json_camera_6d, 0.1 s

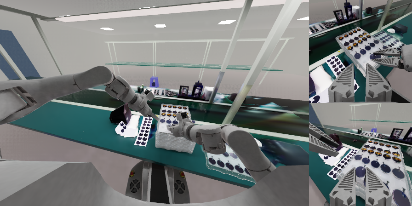R 114 164 628, -25 14 96, 95 -15 27, 37. L 5 99 617, 47 50 73, 63 40 -67, 47. Base. Camera 658, 0 -86 -51
{"right": {"position": [0.114, 0.164, 0.628], "rotation": [-0.182, -0.979, 0.092, 0.951, -0.152, 0.268], "gripper": 0.037}, "left": {"position": [0.005, 0.099, 0.617], "rotation": [0.623, -0.772, 0.126, 0.626, 0.395, -0.672], "gripper": 0.047}, "base": [0.000, 0.000, 0.000]}

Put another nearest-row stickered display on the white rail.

{"right": {"position": [0.114, 0.162, 0.628], "rotation": [-0.182, -0.979, 0.089, 0.952, -0.152, 0.267], "gripper": 0.025}, "left": {"position": [0.005, 0.099, 0.617], "rotation": [0.623, -0.772, 0.125, 0.626, 0.396, -0.671], "gripper": 0.047}, "base": [0.000, 0.000, 0.000]}
